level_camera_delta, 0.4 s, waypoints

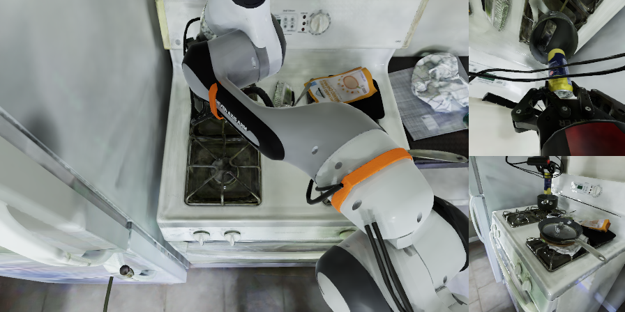R -70 572 602, -26 82 51, -88 1 -47, 58. Camera 833, 0 90 44, 100 0 0

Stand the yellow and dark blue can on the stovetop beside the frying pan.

R584499363499498501460
